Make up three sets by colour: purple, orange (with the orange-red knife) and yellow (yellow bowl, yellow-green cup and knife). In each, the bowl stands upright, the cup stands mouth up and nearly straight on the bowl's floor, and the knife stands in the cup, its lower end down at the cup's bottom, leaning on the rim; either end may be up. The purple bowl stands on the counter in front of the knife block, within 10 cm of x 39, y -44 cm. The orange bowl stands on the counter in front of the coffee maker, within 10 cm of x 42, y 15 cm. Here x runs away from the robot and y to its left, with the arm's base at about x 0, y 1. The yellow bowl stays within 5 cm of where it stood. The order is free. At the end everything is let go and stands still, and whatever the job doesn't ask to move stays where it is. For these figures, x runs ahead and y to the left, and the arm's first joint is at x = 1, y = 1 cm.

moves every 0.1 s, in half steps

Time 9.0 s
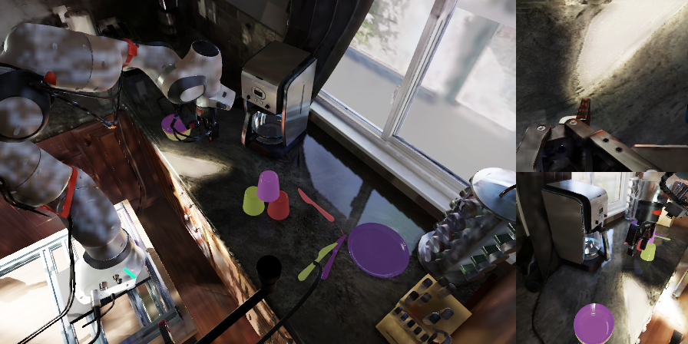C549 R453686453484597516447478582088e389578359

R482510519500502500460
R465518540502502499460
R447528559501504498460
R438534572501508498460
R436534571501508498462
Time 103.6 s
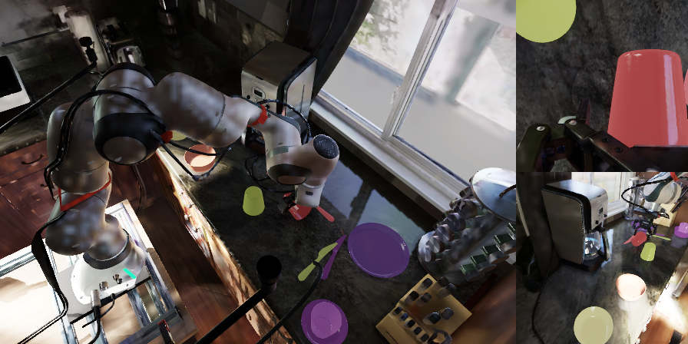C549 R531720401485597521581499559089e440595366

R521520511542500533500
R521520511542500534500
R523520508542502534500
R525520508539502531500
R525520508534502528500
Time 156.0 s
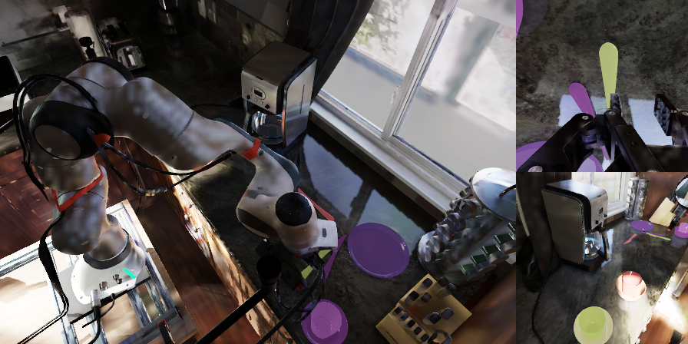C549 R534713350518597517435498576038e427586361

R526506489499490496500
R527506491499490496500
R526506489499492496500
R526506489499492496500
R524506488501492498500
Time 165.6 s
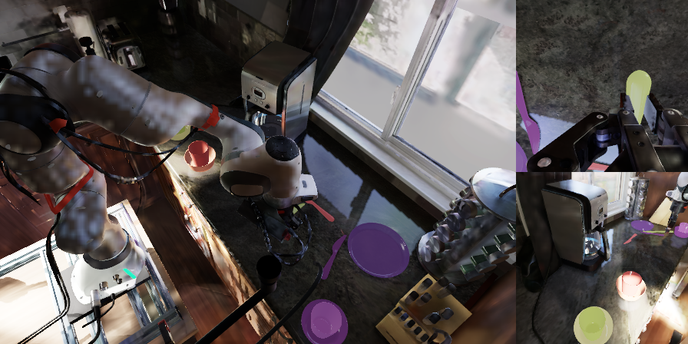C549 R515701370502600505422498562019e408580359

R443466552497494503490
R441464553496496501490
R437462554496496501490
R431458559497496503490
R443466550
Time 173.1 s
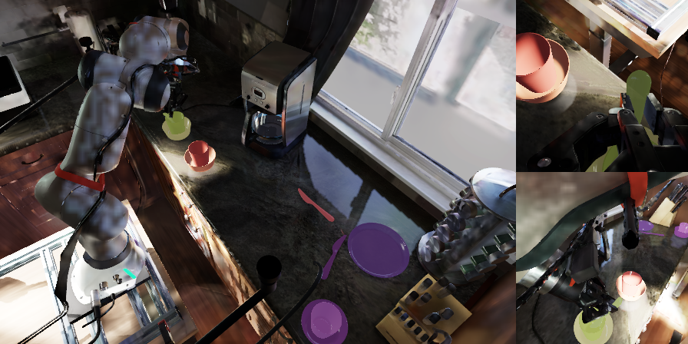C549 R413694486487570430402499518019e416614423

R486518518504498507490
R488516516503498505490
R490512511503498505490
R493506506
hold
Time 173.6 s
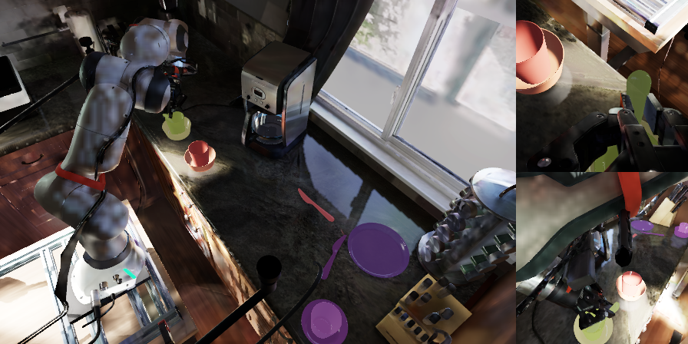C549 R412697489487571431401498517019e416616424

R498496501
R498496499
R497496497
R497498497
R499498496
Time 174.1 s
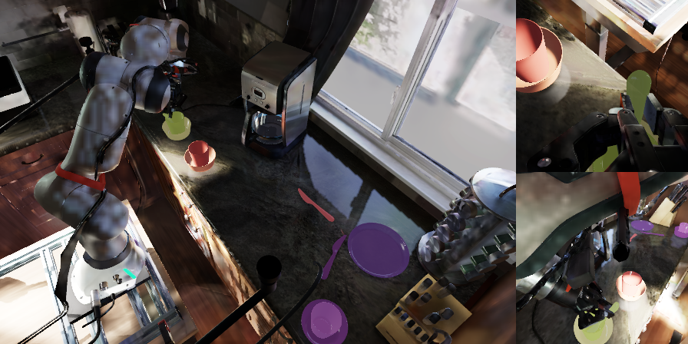C549 R412697489486571431402496517019e416616424

hold
R501498496
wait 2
R501498498500500500526
R501496498500500500526
R501496498500500500526
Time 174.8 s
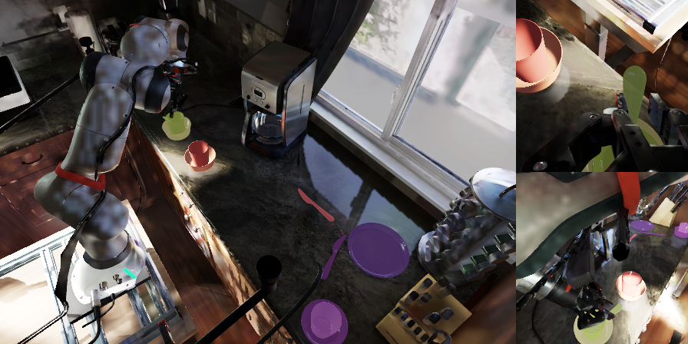C549 R412697489485571431402496517032e416616424

R501496498500500500517
R501498498500500500508
hold
hold
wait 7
R503472518
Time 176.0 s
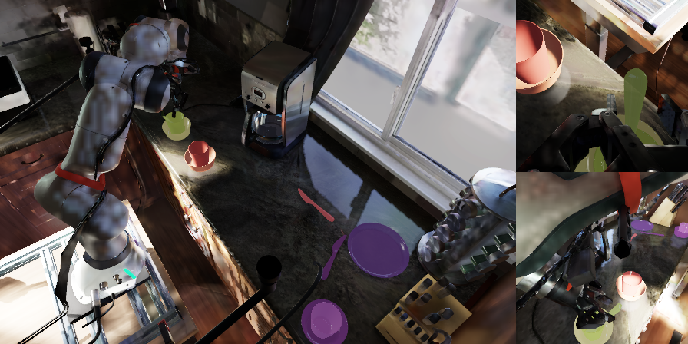C549 R412696489485571431402496517045e416616424

R507444533
R511416549
R512404561
R523438533504502499500
R523478517
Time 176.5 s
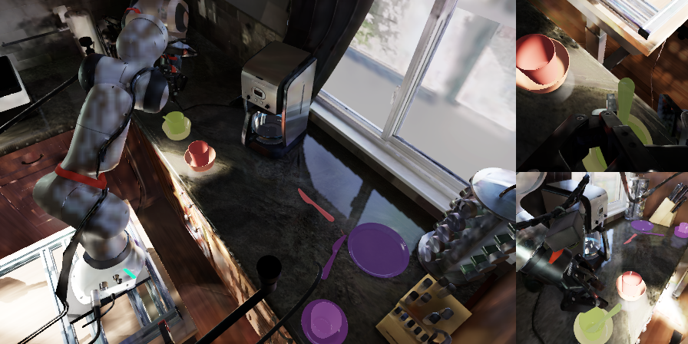C549 R414681494485573433402496517045e414617425

R538508478503504497500
R543514458503504497500
R551514435507504496500
R551508418509504496500
R550504406511504495500
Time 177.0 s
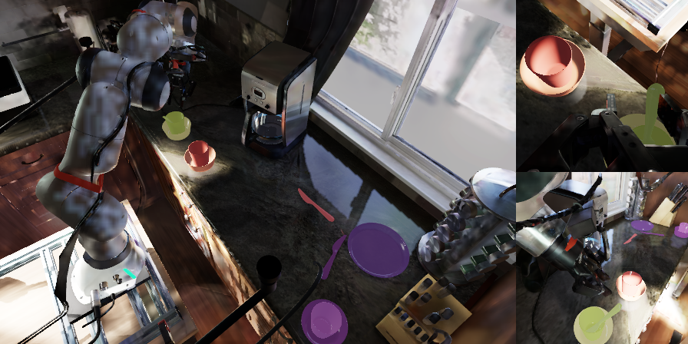C549 R423683487483576437402495521045e418609417

R533502421509504496500
R530504418511502495494
R530508418511502495494
R537512412513502495495
R529508428511502495500
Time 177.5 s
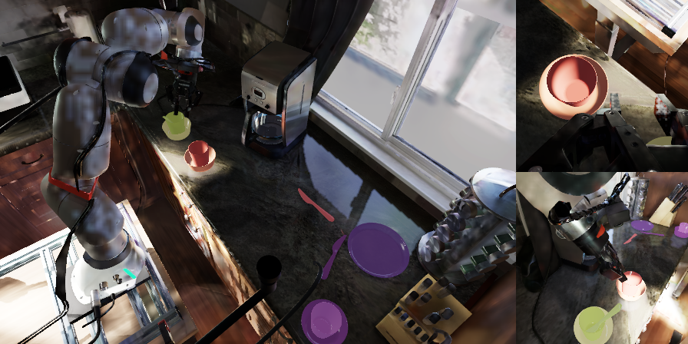C549 R431684473482580442403496523039e417595402

R533508429511502495500
R537508428513502495500
R542508425513502495500
R534504439511502495500
R536504441513502495500
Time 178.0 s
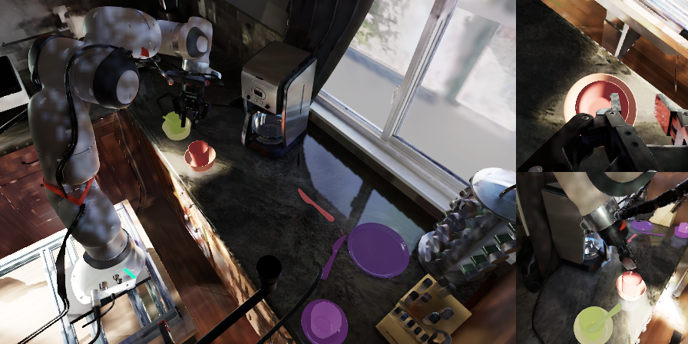C549 R439686459482583447404496526038e413587390

R541504442513502495500
R547506436513502495500
R537504451512500497500
R541504452512500497500
R543504452513500495500
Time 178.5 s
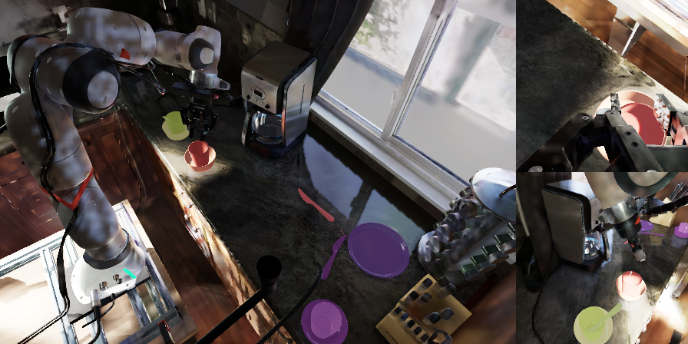C549 R448688447483586453404497529038e408583382

R552506445513500495500
R541502458511500495500
R545502457511498495500
R551504458511498495500
R560506451511498495500
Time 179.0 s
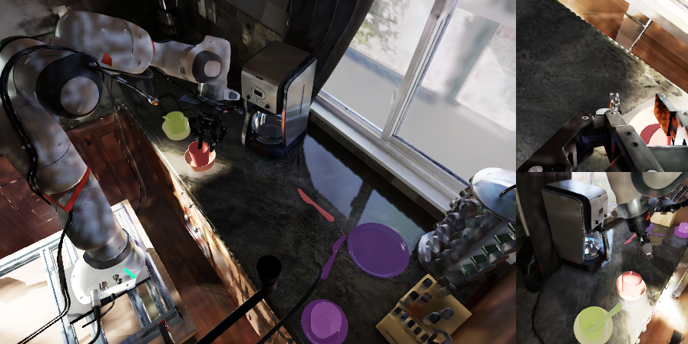C549 R457690436483589458405496531038e404581375

R551504464509498496500
R554504461509498496500
R558504462509498494500
R566506454509498494500
R557502464506496492500
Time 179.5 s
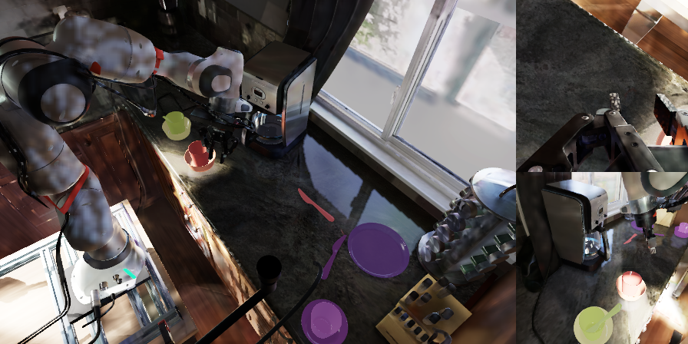C549 R466693426482592465406495534038e402580372

R562502461506496492500
R568502460504494491500
R579504453504494491500
R567502464502494493500
R568504461504496493500
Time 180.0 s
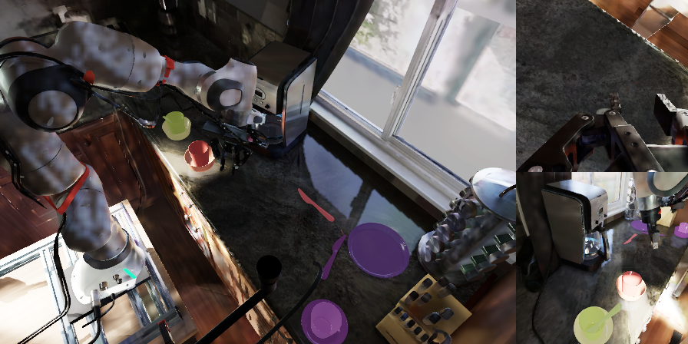C549 R476695416483594469407494536038e403580369

R574506460504496491500
R583508454504496491500
R569506465502494493500
R573506464500494494500
R579510463500494494500
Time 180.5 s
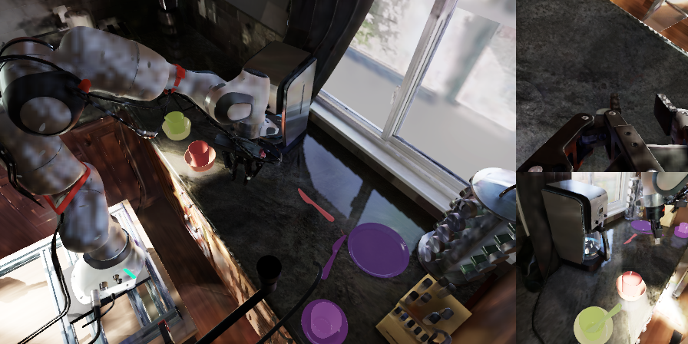C549 R486696407485595474407495537038e404580367

R588514458502494493500
R576512468500494494500
R582514466500496494500
R586514465500496494500
R597514458502496493500
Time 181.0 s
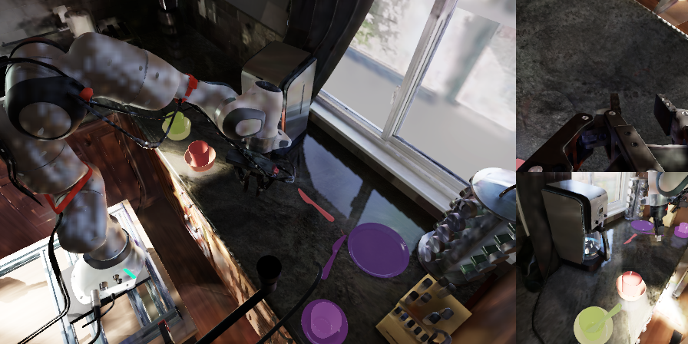C549 R497699397487597479408496539038e408580367

R585510468501496496500
R588512467501496496500
R593514468503496495500
R601516461504498493500
R586514473503498495500
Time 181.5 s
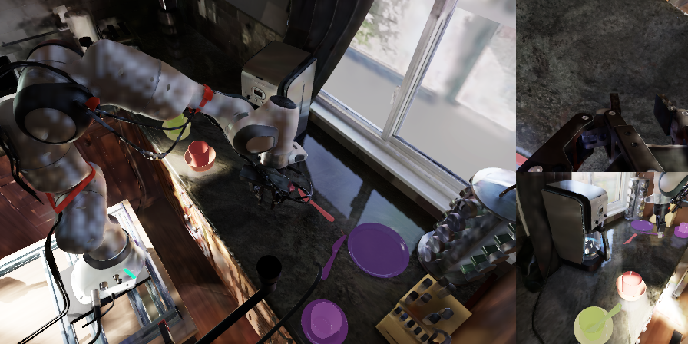C549 R508702387490598483409498540038e413581366

R588514471505498497500
R590516472509498496500
R599518466511500495500
R585516476507500496500
R588518473509500496500
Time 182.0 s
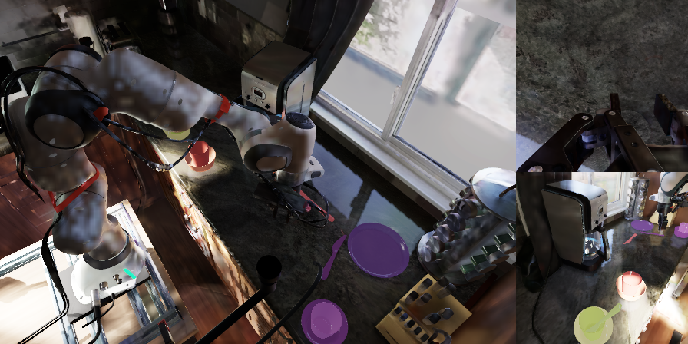C549 R519704377493599489410498543038e419583365

R592520474511500493500
R599522466513500493500
R584520474509500496500
R588522471509500496500
R592524472511500493500
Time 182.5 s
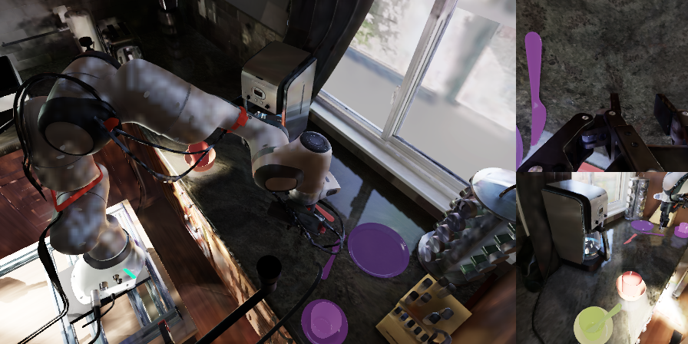C549 R530706368497600497411499546038e426586364

R601526465514502490500
R587524475511500493500
R588526471513500493500
R587526475513500493500
R583524478513500493500
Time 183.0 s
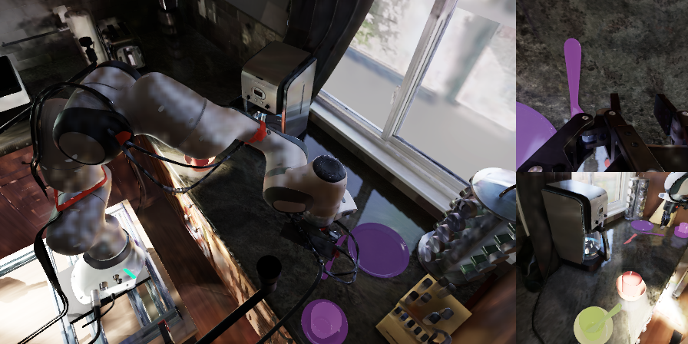C549 R540709359503600506414499550038e432589361

R578524482511500493500
R573522487511498493500
R565520495509498494500
R560520501507498496500
R555518506507496496500
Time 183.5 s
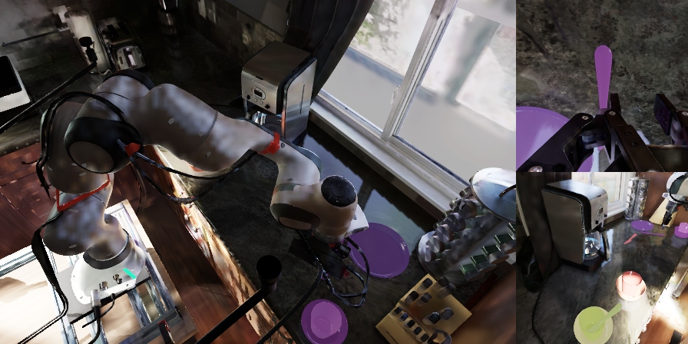C549 R547711353507599511415500553038e437592359

R552518509507496496500
R545516515505494497500
R543516514505494497500
R543516514505496497500
R541514516503496497500
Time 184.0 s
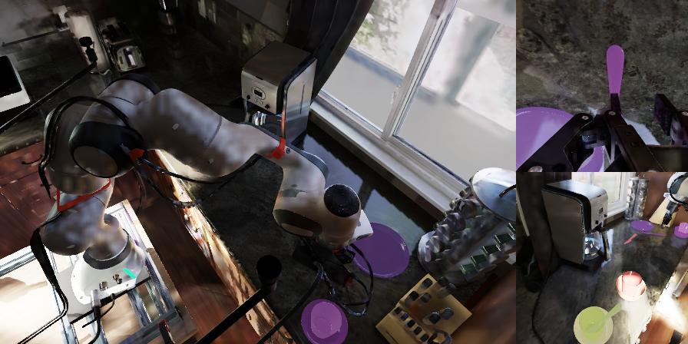C549 R550712350509599514416500555038e439593358

R541514514504494499500
R539514517504494499500
R538514519504494499500
R534514520504494499500
R531514523502494499500
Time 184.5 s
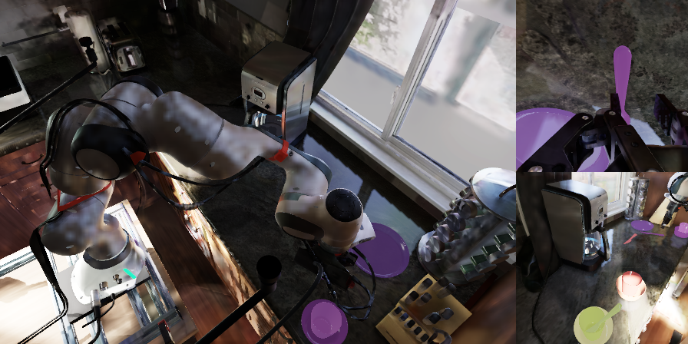C549 R551712349510598515417500555038e440594357

R531514523502494499500
R529512523502494499500
R529512523502494499500
R528512520502494499500
R521508511
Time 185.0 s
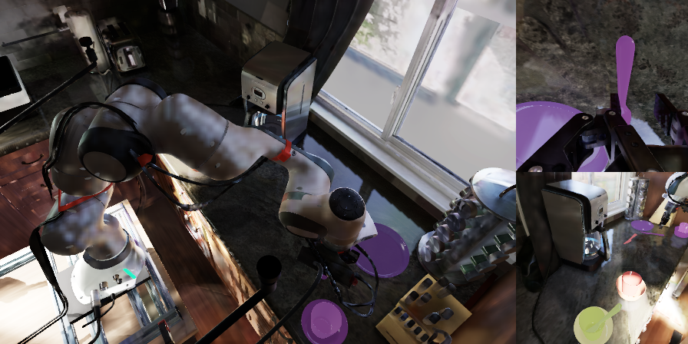C549 R554713352510598516415500553038e442595357

R514502505
R506498498
R498494499
R494494502
R492496502
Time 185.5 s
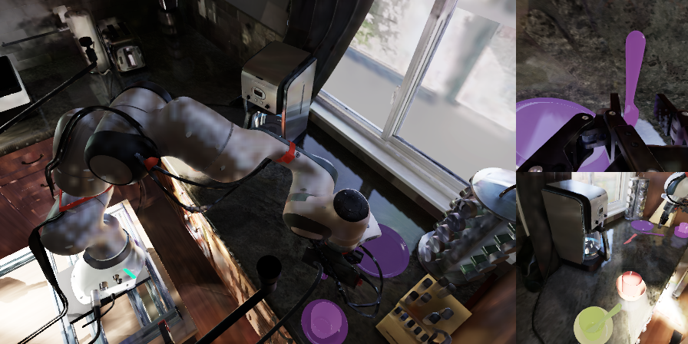C549 R556714352511598516415501553038e444597357

R491496504
R492496502
R492496502
R494496502
R494496502
R496496501
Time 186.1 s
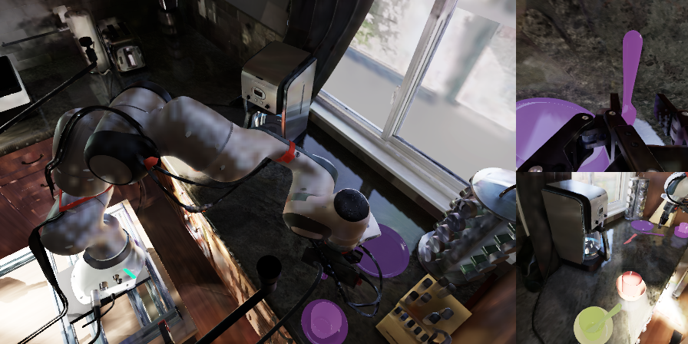C549 R556714352510598516415500552038e444597357

R496496501
R496498501
R496500499
R496502499
R496502499
R496502499
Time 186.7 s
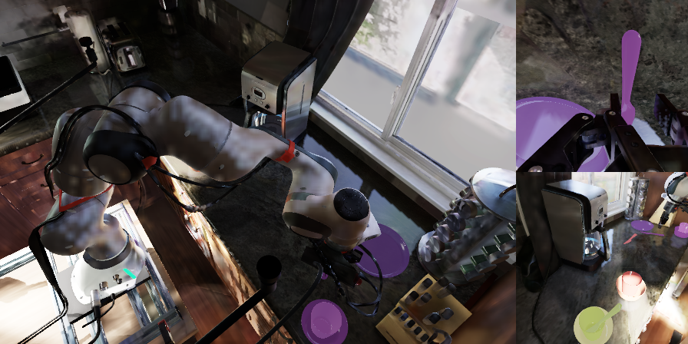C549 R555713352510598516415500552038e443597357

hold
hold
hold
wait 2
R498522494
R497540488
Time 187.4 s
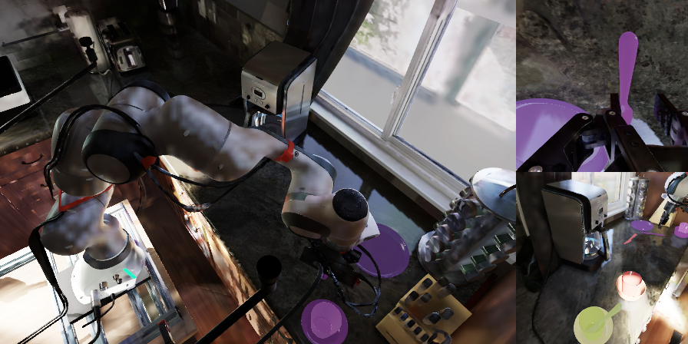C549 R554714352509598517415499553038e443596357

R499540488
R502548485
R507550486
R510546489
R512544491
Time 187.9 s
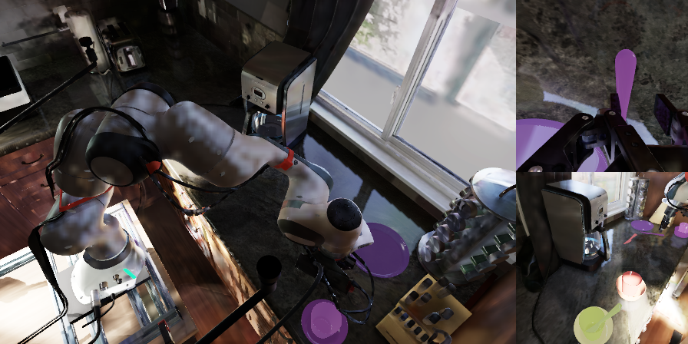C549 R552721351509598516415499553038e444598357

R513538493
R513534495
R514532496
R514532496
R514528496
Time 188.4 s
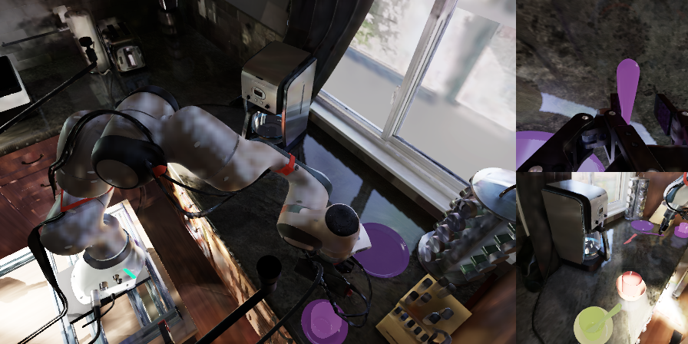C549 R552725350509598516415499553038e446599356

R514526498
R514526498
R514522498
R514518498
R514516498
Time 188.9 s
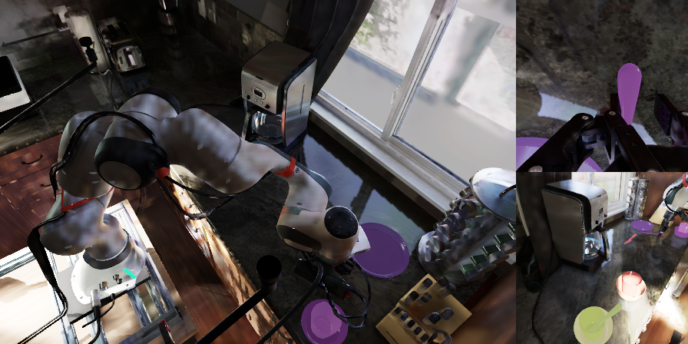C549 R552727350509598516415499553038e447600356

R514514498
R514512498
R512508499
R510504499
R510500499
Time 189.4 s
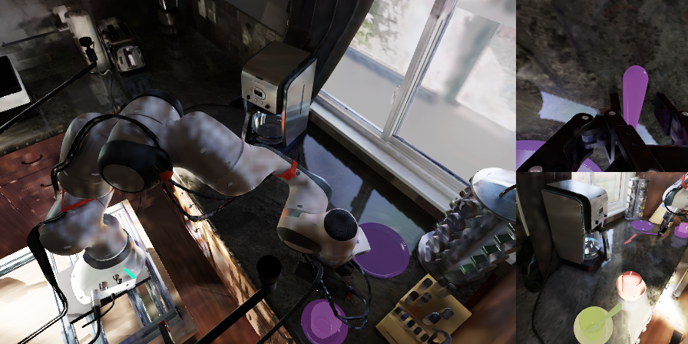C549 R553728350510598516415500553038e448601356

R506498500
R504498501
hold
hold
hold
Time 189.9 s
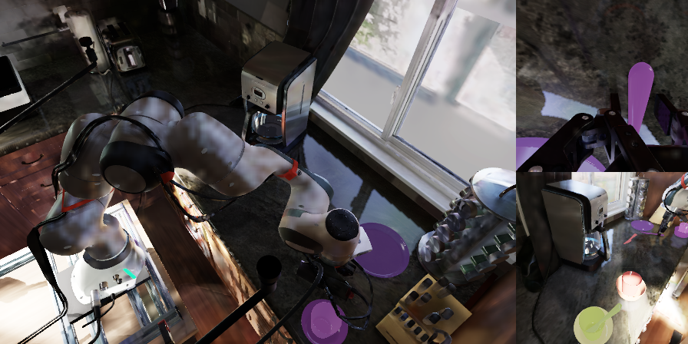C549 R554728350510598516415500553038e449601356

hold
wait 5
R496500501501498502462
R498500501500498500462
R500498500498500501465
R498500499498500501475
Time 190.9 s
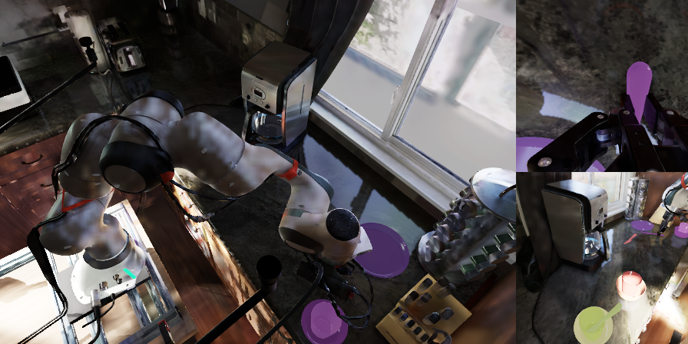C549 R554728350510598516415500552018e448601356

R498500499498500501483
R498500499498500501483
R498500499498500501483
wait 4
R496486501
R492472502
R487446505
R483424506
R483432505
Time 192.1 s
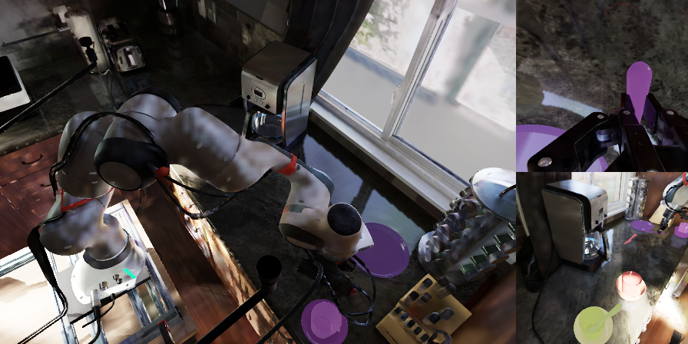C549 R554723351510598516414500551018e447599356

R483452505
R482476501
R484492500
R485498500
R487498499
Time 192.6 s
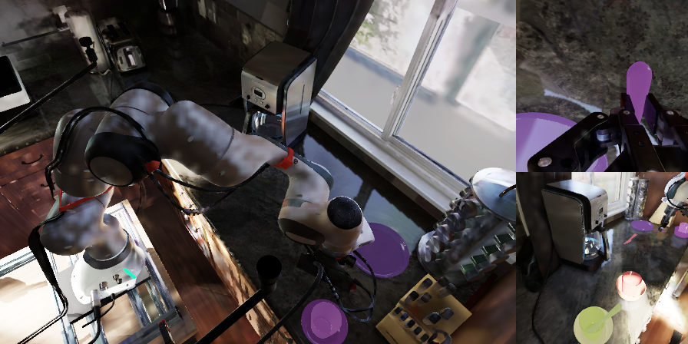C549 R553719351509598516414500551018e444597357

R490494501
R494492500
R498492499
R499496498
hold
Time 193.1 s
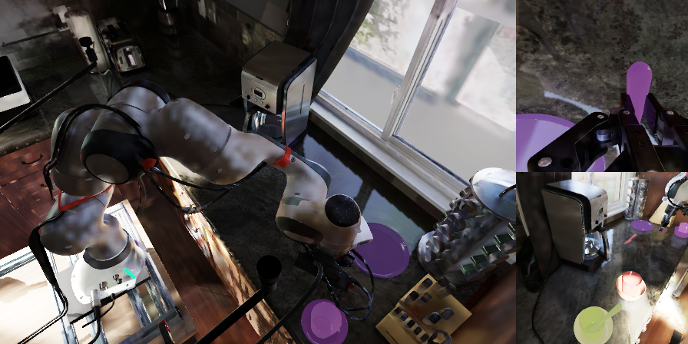C549 R551718351509598516415500552018e443596357

hold
R502504499
R504502501
R504502501
R504502501
R504502499
R504502499
R504502499
R498476478491498506490
R493450456480496511490
R487416433470494520490
